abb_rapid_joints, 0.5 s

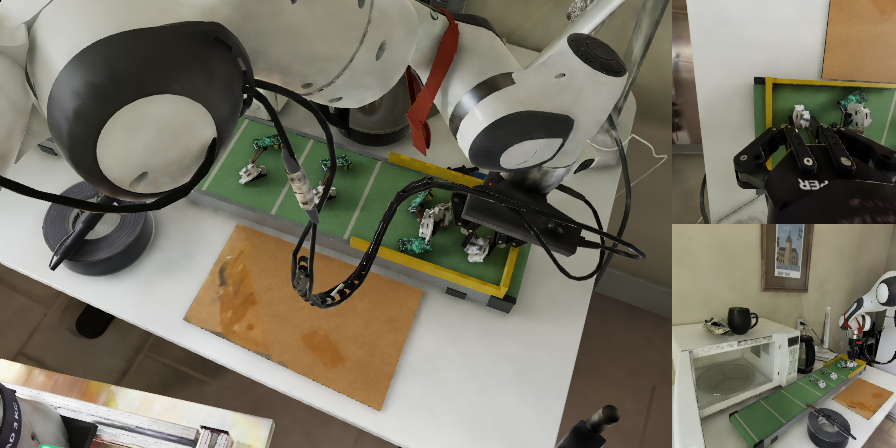R joints -40 48 -13 -85 12 122 -52, 424 -516 59, -10 13 -99, 12 99 12, 31. Camera -52 -413 818, 51 12 -85, 23 -97 0
MoveAbsJ [-40.1,47.7,-13.3,-84.8,12.4,121.9,-52.0], vmax, fine, tool0;
g_MoveTo 31.2;

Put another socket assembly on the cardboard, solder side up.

MoveAbsJ [-40.0,43.5,-13.5,-88.3,12.3,121.7,-52.2], vmax, fine, tool0;
g_MoveTo 0.0;
